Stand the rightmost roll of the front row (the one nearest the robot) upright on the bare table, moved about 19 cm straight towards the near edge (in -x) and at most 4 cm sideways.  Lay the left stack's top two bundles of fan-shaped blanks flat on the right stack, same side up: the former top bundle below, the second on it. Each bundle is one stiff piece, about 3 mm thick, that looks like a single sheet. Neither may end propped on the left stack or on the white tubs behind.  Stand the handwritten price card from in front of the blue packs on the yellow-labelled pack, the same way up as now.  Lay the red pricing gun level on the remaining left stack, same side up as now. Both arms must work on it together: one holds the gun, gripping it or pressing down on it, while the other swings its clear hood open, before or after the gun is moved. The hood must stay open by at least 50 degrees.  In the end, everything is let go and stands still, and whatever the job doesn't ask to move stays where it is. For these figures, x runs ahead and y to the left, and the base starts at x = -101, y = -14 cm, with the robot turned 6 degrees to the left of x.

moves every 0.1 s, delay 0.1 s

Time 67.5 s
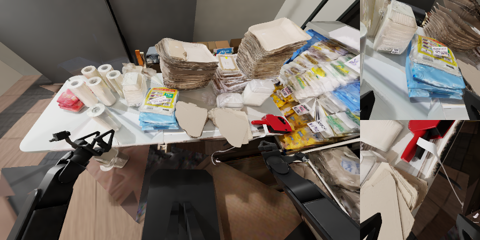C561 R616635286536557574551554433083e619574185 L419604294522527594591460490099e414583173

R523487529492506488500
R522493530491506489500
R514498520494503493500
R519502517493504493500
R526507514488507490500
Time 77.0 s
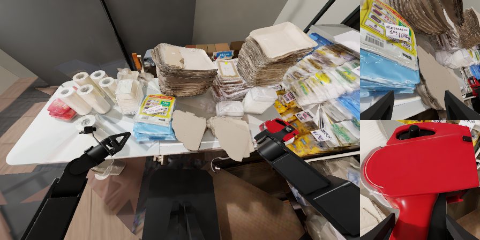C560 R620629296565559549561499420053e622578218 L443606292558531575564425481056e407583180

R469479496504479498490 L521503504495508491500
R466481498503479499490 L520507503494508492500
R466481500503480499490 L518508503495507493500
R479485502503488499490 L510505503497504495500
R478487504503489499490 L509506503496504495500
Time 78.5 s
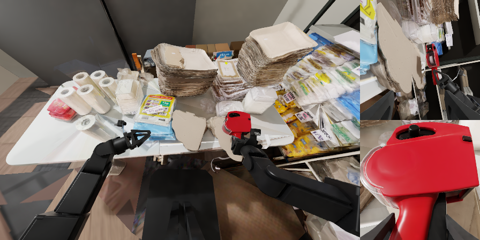C560 R572623294509559581600498490053e628570231 L466611295586517547527405486056e407592197

R465487511504487501490 L514508505496505493500
R463487511504487502490e492507515 L514508506496505493500
R460487510504486503490e491507514 L514508506495505493500
R465491509503489503490 L514508505495504494500
R466490511504487501490 L514508505496504494500
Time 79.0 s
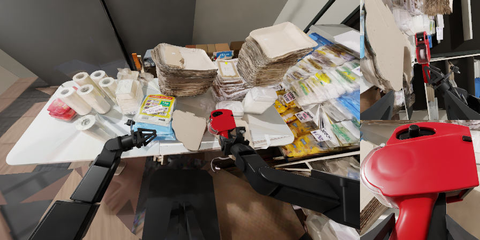C560 R556621295490559580599500513052e625572239 L472613296592511539516402491056e409595203

R464489512505486501490 L515508505496505493500
R467490512505488501490 L514509506496504494500
R466492511504488501490 L518508508496504494500
R466492511504488501490 L521507507496504494500
R469491513504489501490 L522506508496504494500
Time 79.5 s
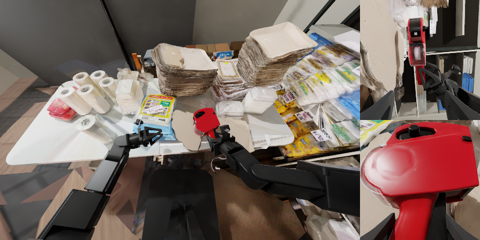C560 R538620296470558576593501537052e621573247 L479616298595504531505400496056e413598209

R481491512504494501490 L514504505497502496500
R484491512505495501490e494504506 L512504505
R483492510504494501490e494504505 L512503504
R484492511504496502490 L514501505
R487490512504497501490 L512501504
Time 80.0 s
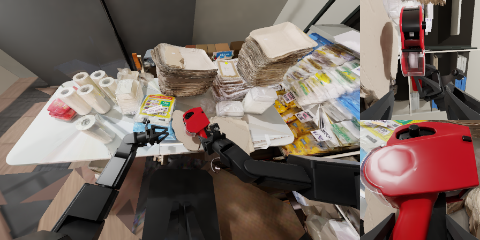C560 R528620297459558570587501550052e618574253 L486617300596500529500400499056e418601213

R489490513504497501490 L510502503
R488490511504497502490 L509502503
R489492509504498502490 L508501503
R489493509503497501490 L507501503
R489492509503497501490 L508502503
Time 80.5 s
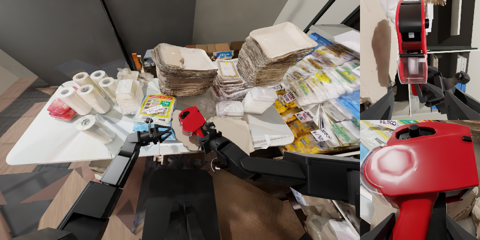C560 R524620298456558568584501554052e616575255 L489617301596500529500400499056e420602214

R492490511504498502490 L507502503
R494491509504499502490 L505501502
R497493509503501501490 L503502501
R497493509503501501490 L502502501
R496492509504500502490 L502502501
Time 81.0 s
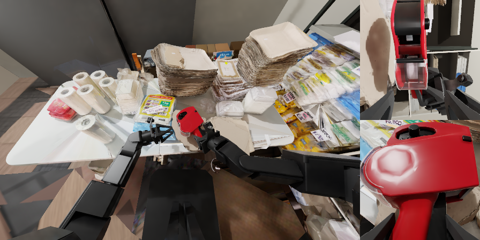C560 R522620298454558567583500556052e615575256 L491617302596500529500400499056e421602215

R496491509504500502490 L502502501
R499493507 L502501501
R499495505
R500497504
R499498502
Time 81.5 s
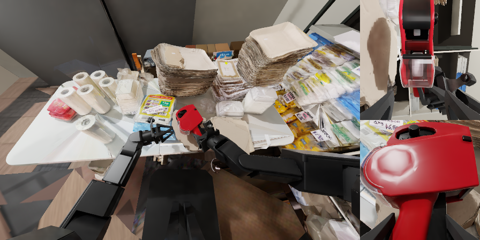C560 R522618300453556569583500556052e615575257 L491617302596500528500400499056e421602215

R500499502
hold
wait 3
L506500504
L511500507
L512498508
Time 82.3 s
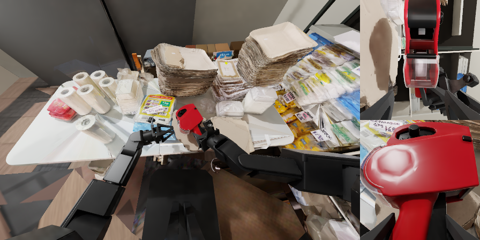C560 R522618301453555569583500556052e615575257 L492617303596500529501400500056e421603216

L509499506
L504501502
L504501501
L506501502
L507500503
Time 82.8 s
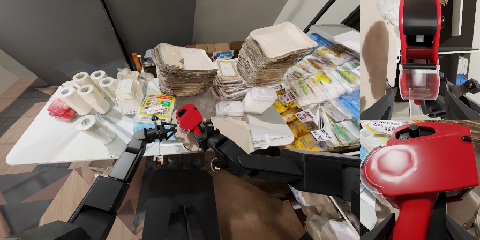C560 R522618301453555569583500556052e615575257 L496617305596500529500400500056e424604219

L506499502
L502500500
hold
L500501500500501500490
L500500500500501500490
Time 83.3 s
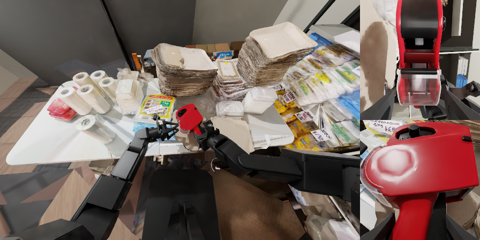C560 R522618301453555569583500556052e615575257 L498617306596500528500400500052e425604220

L499500500500500500494
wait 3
L501500500
L503500501
L503500500500500500491
L503500500500500500491
L502499500500500500495
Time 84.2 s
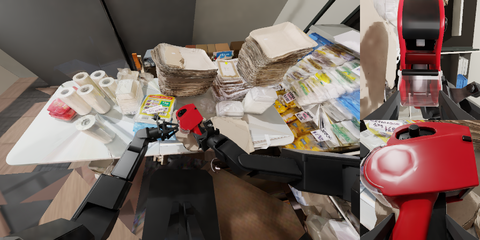C560 R522618301453555569583500556052e615575257 L498617306596500528500400500042e426604219

L502499500500500500495
L502500500500500500495
L502500500500500500505
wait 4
L499501497500492500500
L497501494500484500500
R498500496 L496501485499481499500
R498500495 L496501483499481499500
R498499496 L497499484500481499500
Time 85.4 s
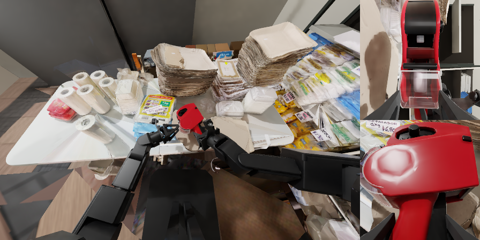C560 R522618302454555570583499556052e615575257 L498618305587501549502400499042e431605210

R498500496 L498499485500481498500
R498500496 L499500484499481498500
R498499498 L499499485499481499500
R498498498 L500499485500481499500
R499499498 L501499485500481499500
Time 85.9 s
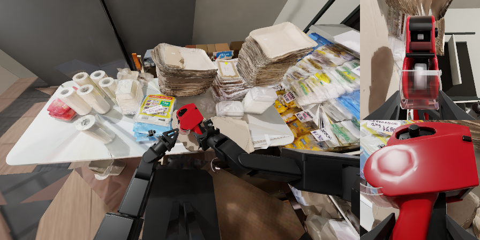C560 R522618301454555570583499556052e615575257 L498617301565501576502400499042e444603192

L502501485499482498500e518491475
L502501486499482498500e512491479
L506501485499484500500
Re500500500 L505502488499490499500e504495489
R501502501e500500500 L505503492498498498500e486500499
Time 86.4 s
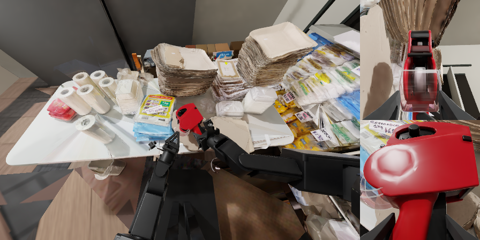C560 R522617301453555569583500556052e615575257 L498617297535499594501400499042e454599182

Re500500500 L504503494499504500500e474503505
R501500503 L505500494500495501500
R501499504 L505499496501495500500
R501500503e500500501 L505501496e489502504
L504502492500494499500e490501502
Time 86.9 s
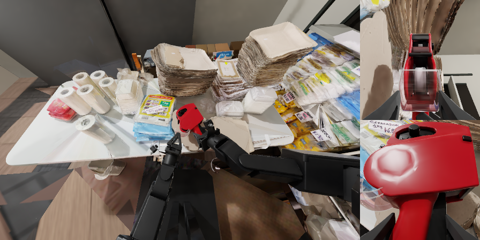C560 R522617301453555569583500556052e615575257 L498617295527500596501400500042e453599181

Re499501501 L505501492500497501500e487501503
R501501502e499500501 L505502496e488502505
L505500495500497499500
Re499500501 L505500496e492502505
R500500502 L505500495500495499500e497502504
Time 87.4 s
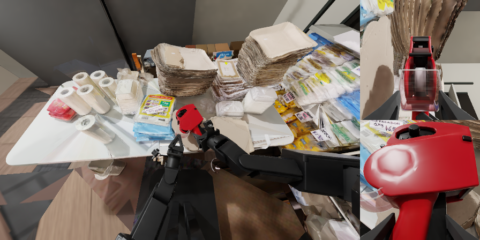C560 R522618300453555569583500556052e615575257 L499617293518501598501400501042e449600183

Re499501501 L505499497e491503507
Re499501501 L504500498e486504510
L505499498502497501500
Re499501501 L505499497e495503507
R501502501e500500500 L505502498e490503509
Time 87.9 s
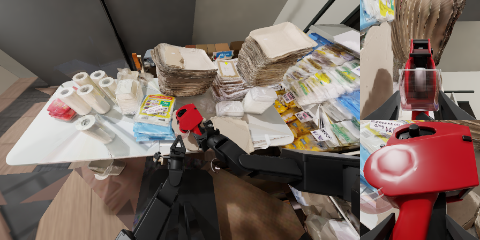C560 R521617300453555569583500556052e615575257 L499617292508500600501400500042e447601186

R502502501 L507501497500497499500
Re500500500 L505500497e495503508
Re500500500 L506501498e490504510
L506499498501499500500
L505499498
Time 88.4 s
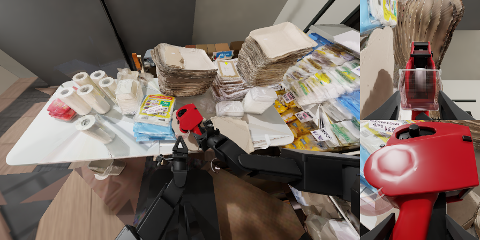C560 R521617301453555569583500556052e615575257 L500617292501500600500400500042e446602189

L505501498
L504501498
L504501498
L503501499
L503500499
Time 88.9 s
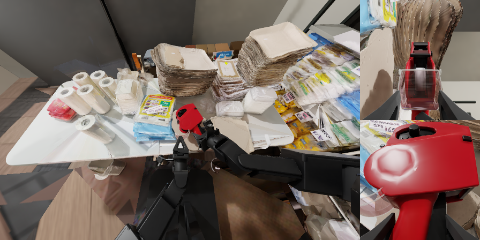C560 R521617301453555569583500556052e615575257 L500617291500500600500400500042e446602189

L502500499
hold
hold
hold
hold
L500500500500500500520
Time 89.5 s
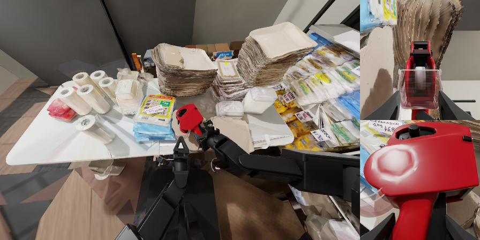C560 R522617301453555569583500556052e615575257 L501617291501500600500400500042e446602189

L500500500500499500520
L496501501500498500513
L494502501
L494503501
L495502501
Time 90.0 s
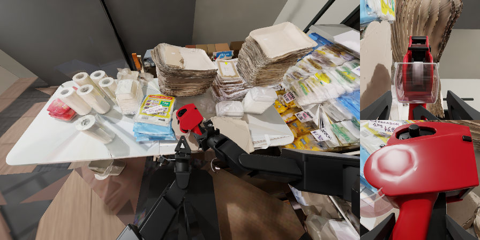C560 R522618301453555569583499556052e615575257 L503616291502499600499400499060e447602189

L496502501
L492502488
L489501475
R499513499 L478505469
R499524499 L472504471
R501527498 L476500484
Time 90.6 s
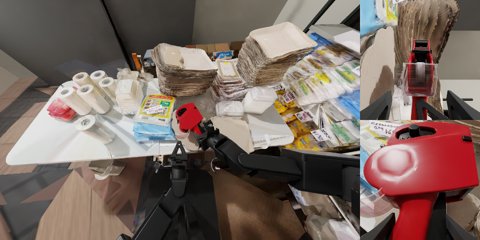C560 R521619302452553570582499557052e615575257 L497617284501499600500400499060e442600184

R501524496 L479498490
R499517498 L481498491
R498514499 L480500490
R498512498 L483501491
R499511498 L487500493
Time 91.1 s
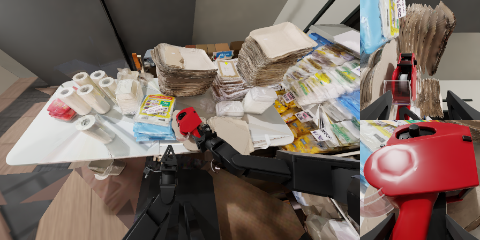C560 R522627302453554570582499557052e613577256 L488617280501499600500400499060e434596180

R499510497 L489500493
R498507497 L492500494
R498507498 L495500495
R498508498 L497500496
R498510498 L497500496
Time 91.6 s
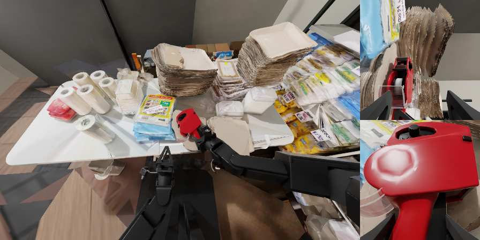C560 R522630302453554570582498557052e613578255 L485617279501499600500400499060e431595179

R499510497 L497500496
R498507497 L498500496
R498503497 L498501497
R498502497
R498503497
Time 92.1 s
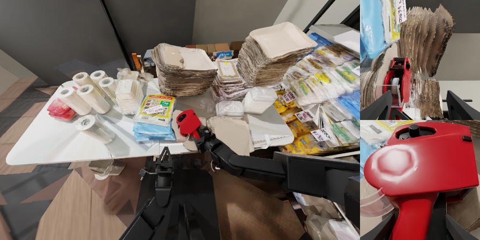C560 R522633302453554570583498556052e612579255 L484617278501499600500400499060e431595179

R498503497
R498502498
R499502498
R500502498
hold
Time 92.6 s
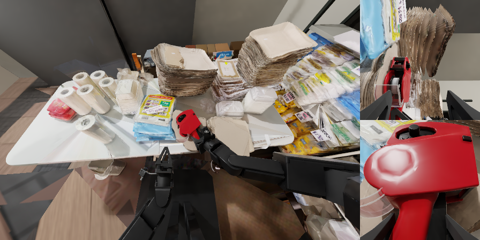C560 R522633301453554570583499556052e612579255 L484617278501499600500400499060e431594179

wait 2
R502501500500500500514
R504501501500500500512
R505501503500500499522
R508503502499500499511
R509502504499500499518
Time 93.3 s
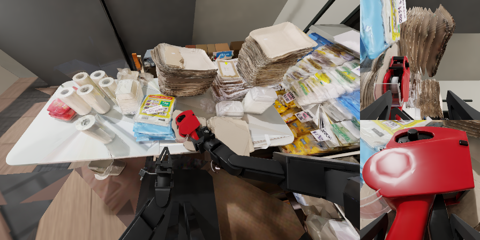C560 R521632302452553570582500557071e612579254 L484617278501499600500400499060e431594179

R512503506500501498513
R517493499500501497507
R519483493
R519467484
R516459478
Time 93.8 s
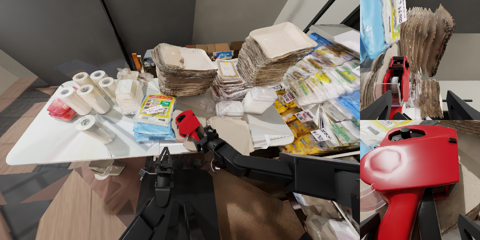C560 R526629301454555570583500555086e616576253 L484617278501499600500400499060e431594179

R516458474
R516459473
R509475480e515488486
R503491488e507496490
R502499497
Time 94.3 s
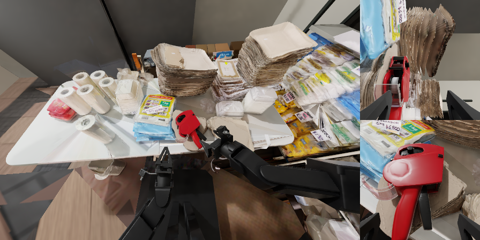C560 R532613291453554569583500556086e625568248 L484617278501499600500400499060e431594179

R502499500
R502498500
R502498500
R501498500
hold
hold
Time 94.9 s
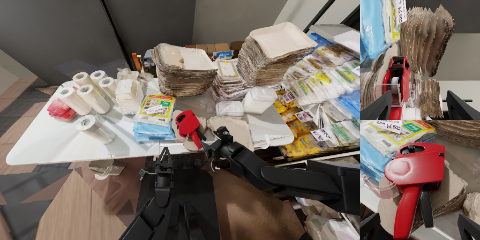C560 R532613291453555569583500556086e625568247 L484617278501499600500400499060e431594179

hold
hold
hold
hold
hold
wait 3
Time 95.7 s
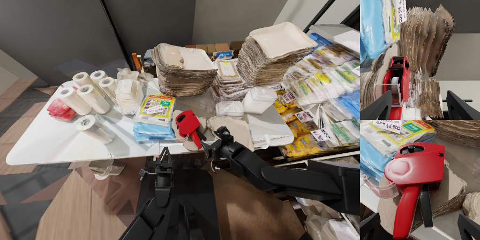C560 R532613291453555569583500556086e625568247 L484617278501499600500400499060e431594179

hold
hold
hold
hold
hold
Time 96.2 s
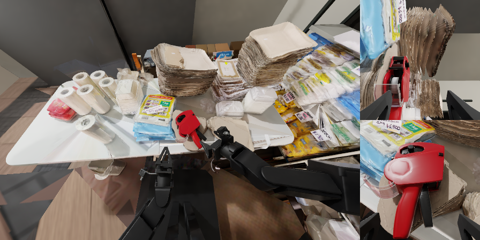C560 R532613291453555569583500556086e625568247 L484617278501499600500400499060e431594179

hold
hold
hold
hold
hold
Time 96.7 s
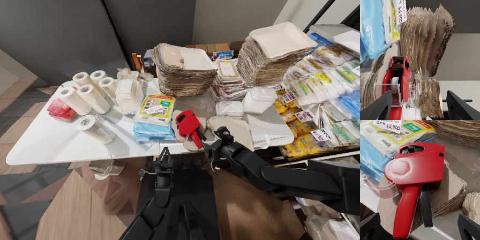C560 R532613291453555569583500556086e625568247 L484617278501499600500400499060e431594179

done
